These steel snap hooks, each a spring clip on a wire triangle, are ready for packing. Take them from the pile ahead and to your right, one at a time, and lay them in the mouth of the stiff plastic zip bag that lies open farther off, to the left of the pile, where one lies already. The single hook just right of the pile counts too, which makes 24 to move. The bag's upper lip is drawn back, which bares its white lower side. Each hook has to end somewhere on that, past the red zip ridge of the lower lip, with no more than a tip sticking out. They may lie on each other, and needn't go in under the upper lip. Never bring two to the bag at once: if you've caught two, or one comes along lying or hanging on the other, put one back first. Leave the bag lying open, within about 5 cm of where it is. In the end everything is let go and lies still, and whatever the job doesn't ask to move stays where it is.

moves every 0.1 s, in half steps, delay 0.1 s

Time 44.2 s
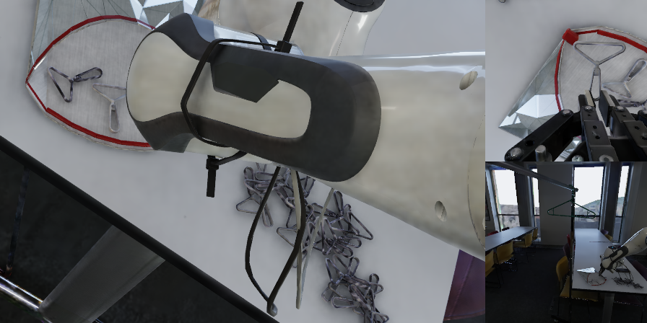C550 R558659370499595532416516448013e566536254

R500566547505492496490
R511558554505494496490
R513542548506494498490
R512528538506494498490
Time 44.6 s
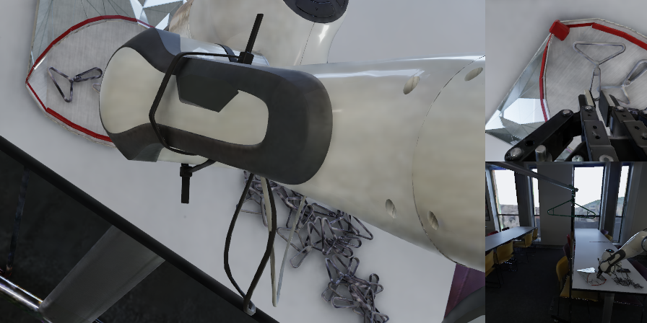C550 R556667373498595532418517446013e565542257

R511518530506496498490
R511512524506496498490
R510508522504496499514
R511506519503496497510
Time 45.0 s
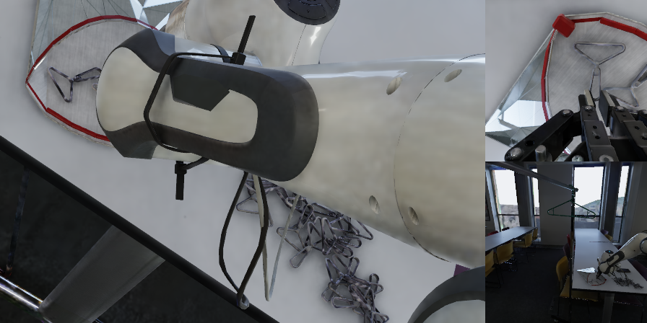C550 R556669375498595532418517446013e565545259

R511504517503496497510
R510506516
R509492507
R507478502
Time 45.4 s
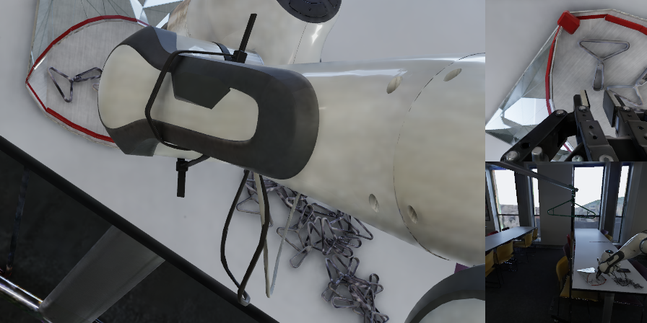C550 R556668376498594533418517446022e565545259

R514454486502498499500
R523430469500500500500
R550432455494508502500
R573444442489514504500
